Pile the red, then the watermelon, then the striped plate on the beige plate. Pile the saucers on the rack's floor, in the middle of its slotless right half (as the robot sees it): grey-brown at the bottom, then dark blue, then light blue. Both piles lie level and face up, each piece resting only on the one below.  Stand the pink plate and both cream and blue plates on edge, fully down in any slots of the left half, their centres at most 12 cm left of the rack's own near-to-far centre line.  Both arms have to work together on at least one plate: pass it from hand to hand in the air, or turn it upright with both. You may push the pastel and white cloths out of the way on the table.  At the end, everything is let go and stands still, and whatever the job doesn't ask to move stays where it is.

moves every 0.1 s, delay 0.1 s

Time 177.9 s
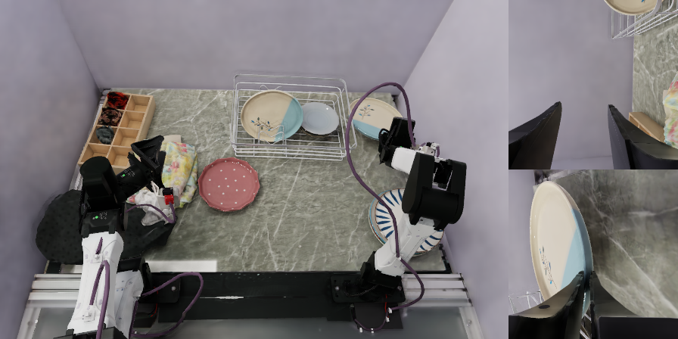C559 R622720416549560563498573432009 L452670369569512571499599484050

R522408525531507490492
R522413528531507490492
R522412530532507490492
R523410531533507490492
R523409532534508490492
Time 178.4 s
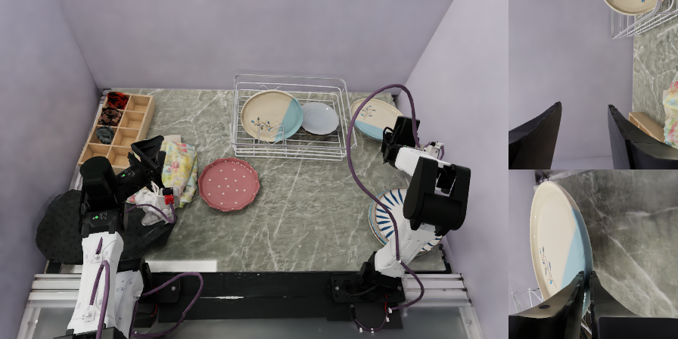C559 R622720415548562562498572430009 L452670369569512571499599484050

R523410532533508490492
R521415532532507490492
R518426531530506491492
R513443526526504493492
R508461520520502495492
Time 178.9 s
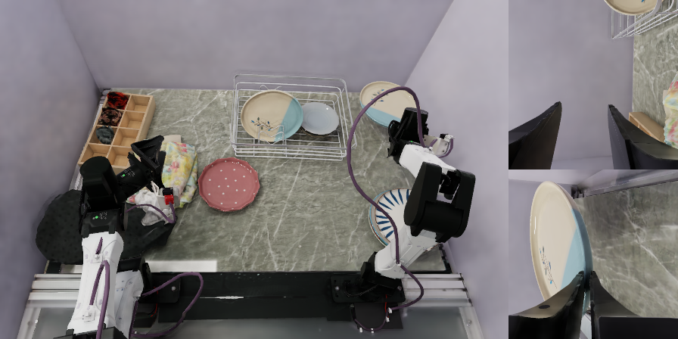C559 R626704419556548568499582443009 L452670369569512571499599484050

R504473516515501497492
R503478514513500497492
R502480513512499497492
R502482512511499498492
R501486510509499498492
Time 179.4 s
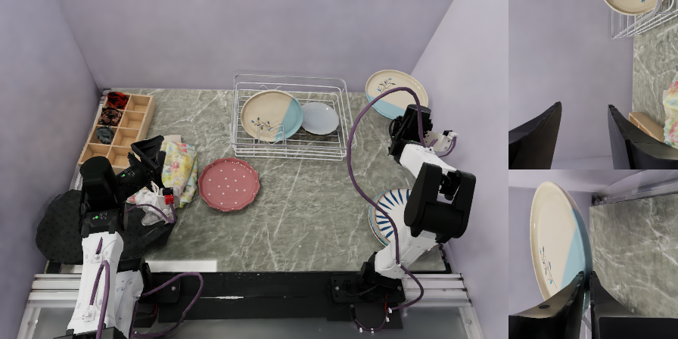C559 R627700421557542571500586449009 L452670369569512571499599484050

R500491508506499499492
R500495505504499499492
R499499504
R499503502
R499506501
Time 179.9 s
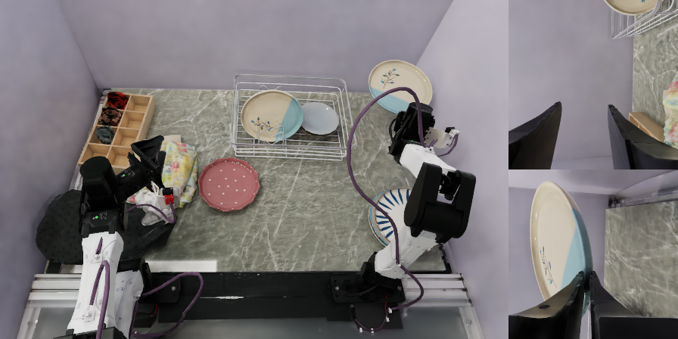C559 R628695423558535573502590455009 L452670369569512571499599484050

R499508500
R498508499
R498508499
R499506499
R499505499
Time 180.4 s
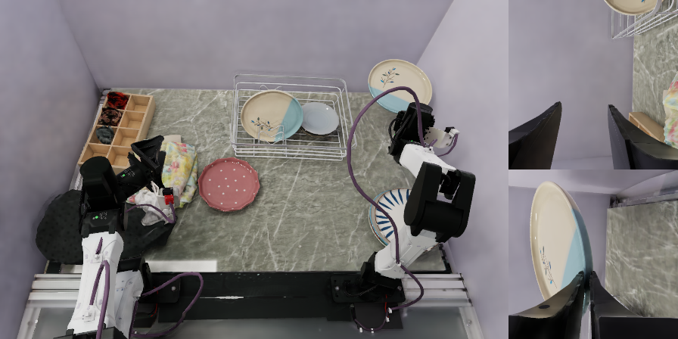C559 R628696424558535574502590455009 L452670369569512571499599484050

R499505498
R499504498
R499503498
R500503498
R496503494493498500492
R492504490488495501492
R485498486483491500492
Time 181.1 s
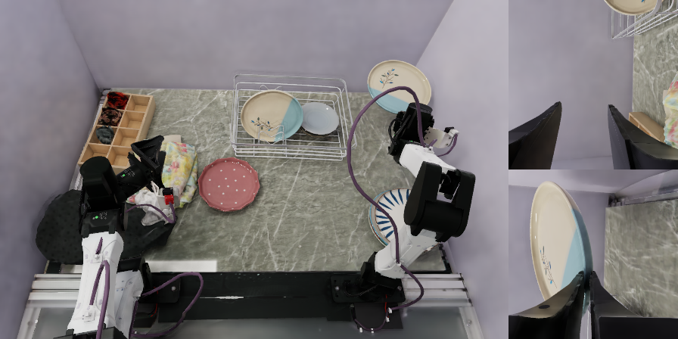C559 R627698423557539573502588452009 L452670369569512571499599484050

R480487485481487499492
R476468484482483497492
R472453483485480495492
R469446481486477494492
R467449479486476494492
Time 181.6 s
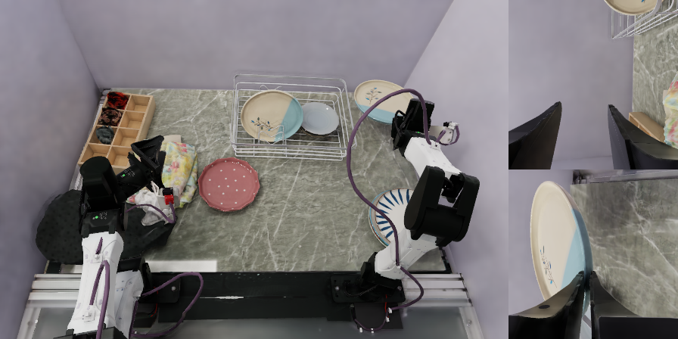C559 R622699418546556569510574433009 L452670369569512571499599484050

R465457477484475494492
R462465475483473494492
R460469473482472493492
R459469471483471492492
R460467471485471492492
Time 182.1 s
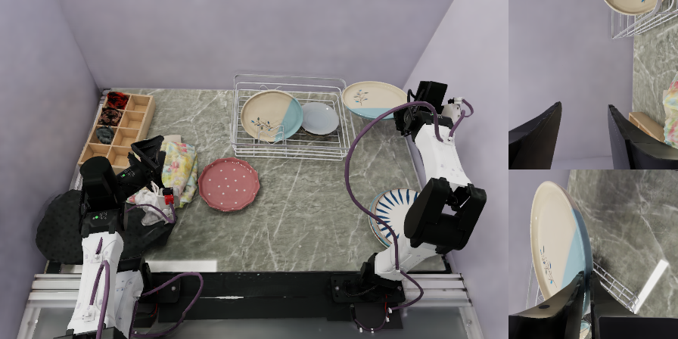C559 R614687413533564569533560428009 L452670369569512571499599484050

R461466471487470492492
R462466471488470491492
R462468470489469491492
R461471470489469491492
R461474471489468491492
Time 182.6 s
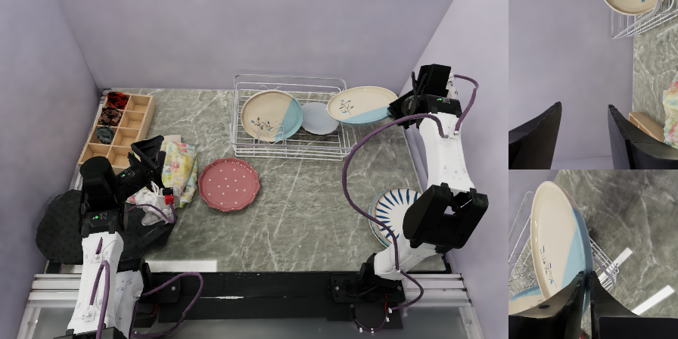C559 R604677408520570568560546435009 L452670369569512571499599484050

R462477472490468491492
R462480473490468490492
R463486475490468490492
R463490476490467490492
R463494479490467490492
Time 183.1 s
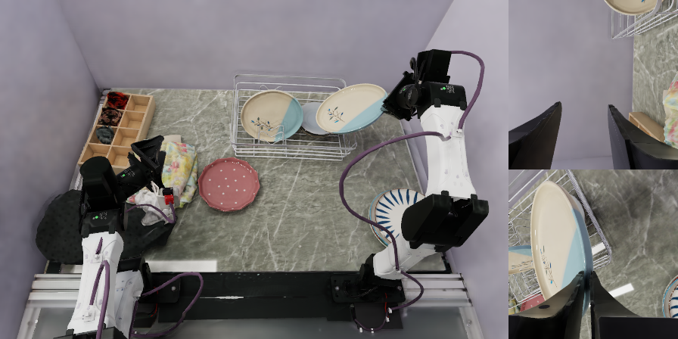C559 R594666404507571570586532459009 L452670369569512571499599484050

R464497481490467490492
R464498482491467489492
R464498482492467489492
R464498483493467489492
R464498484494468489492
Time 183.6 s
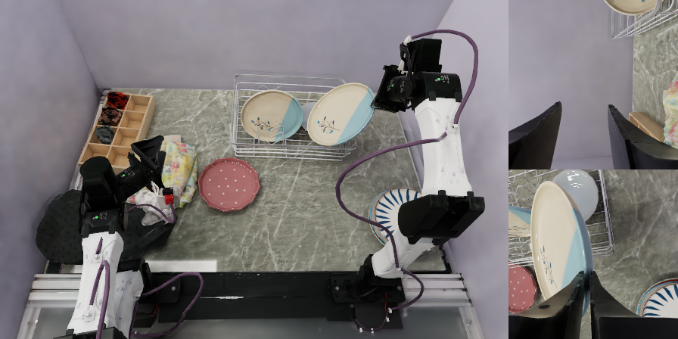C559 R584661403495572569598518489009 L452670369569512571499599484050

R465498485495468489492
R465499485495468488492
R466500485496467488492
R466500486497467488492
R466501486498467488492
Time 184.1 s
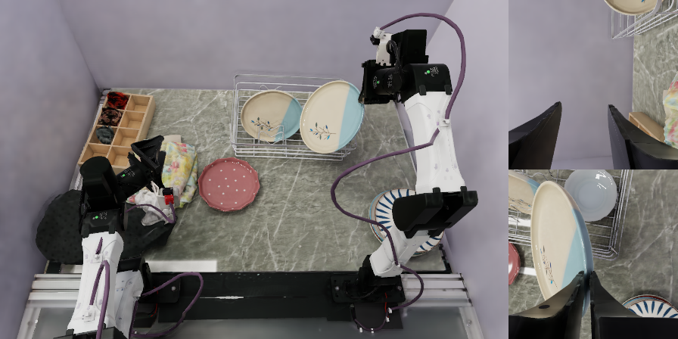C559 R574658404483571568598503522009 L452670369569512571499599484050

R466500487499468487492
R466500488500468487492
R466499489501468487492
R466500490502468487492
R467500490503469487492
